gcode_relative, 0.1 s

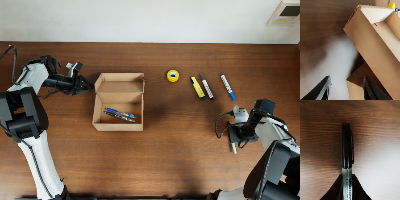R 267 -371 25, 14 4 -99, 3 -100 -4, 11. L 468 231 48, 11 -78 -61, -8 -62 78, 40. Camera 44 -31 835, 43 0 -90, 1 -100 1

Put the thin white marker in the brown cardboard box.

T1 G91 G1 X4.5 Y13.1 Z6.9 A-0.3 B-0.4 C2.2 S0.0
T2 G91 G1 X0.0 Y0.0 Z0.0 A0.0 B0.0 C0.0 S40.4
